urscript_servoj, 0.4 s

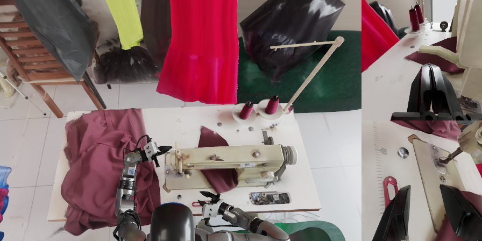R joints -3 -81 47 -27 2 -18 -7, 179 -100 52, 50 73 -47, 81 -19 56, 37. L joints -52 30 -12 29 -20 7 -60, 378 28 135, 33 -93 -17, -94 -32 -9, 0. Camera 19 -19 1122, 44 -1 -90, -4 -100 -1
servoj([-0.0529, -1.4073, 0.8288, -0.4692, 0.0369, -0.3161, -0.1183]) # right
rq_move(141) # right
servoj([-0.9055, 0.5319, -0.2055, 0.4998, -0.3550, 0.1240, -1.0473]) # left
rq_move(255) # left

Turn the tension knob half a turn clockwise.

servoj([0.0577, -1.2720, 0.7710, -0.6544, -0.3457, 0.0448, -0.2975]) # right
rq_move(136) # right
